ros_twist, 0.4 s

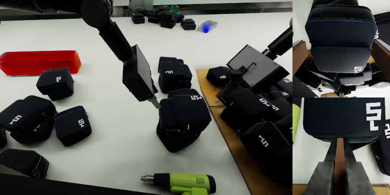R 499 -214 258, -16 50 -85, 98 18 -8, 0. L 454 11 267, 9 -45 -89, 98 18 0, 61. Base. Head 6 47. Camera 132 8 612, 68 8 -73, 11 -99 0

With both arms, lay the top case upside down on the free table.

right_twist: {linear: {x: -0.002, y: 0.015, z: -0.056}, angular: {x: 0.00, y: 0.00, z: 0.00}}
right_gripper: {position: 0.000}
left_twist: {linear: {x: 0.003, y: -0.011, z: -0.053}, angular: {x: 0.00, y: 0.00, z: 0.00}}
left_gripper: {position: 0.061}
cmd_vel: {linear: {x: 0.000, y: 0.000}, angular: {z: 0.000}}
head: {pan: 0.00, tilt: 0.00}
